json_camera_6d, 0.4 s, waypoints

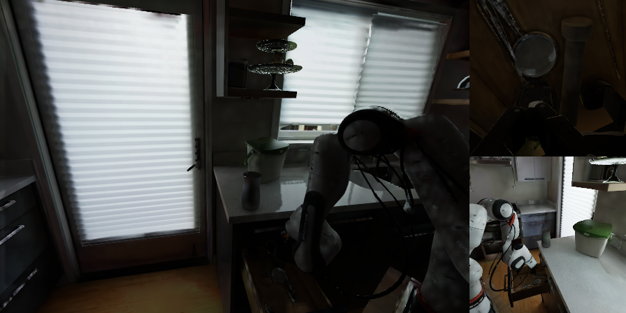R 184 447 839, -23 78 58, -94 -33 6, 58. Camera 475, 3 -96 -29
{"arm": {"position": [0.184, 0.447, 0.839], "rotation": [-0.240, 0.535, -0.810, -0.943, -0.326, 0.065], "gripper": 0.058}}

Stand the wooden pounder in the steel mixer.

{"arm": {"position": [0.164, 0.476, 0.876], "rotation": [-0.210, 0.537, -0.817, -0.949, -0.313, 0.039], "gripper": 0.050}}
